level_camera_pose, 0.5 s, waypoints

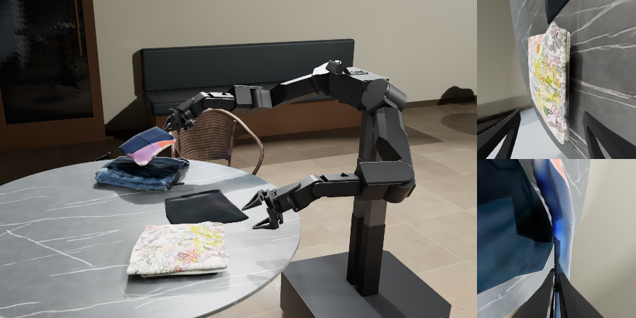R -318 637 2089, -72 49 -49, -40 -87 -28, 4. L 38 726 1453, -89 46 3, 46 89 0, 70. Base. Camera 837, 0 34 94, 100 0 0
R421659772428549451460413472004 L509681613411546503546589500070 B500500500

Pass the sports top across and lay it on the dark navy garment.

R421680778437565458445424465000 L510683611411546503546589500070 B500500499
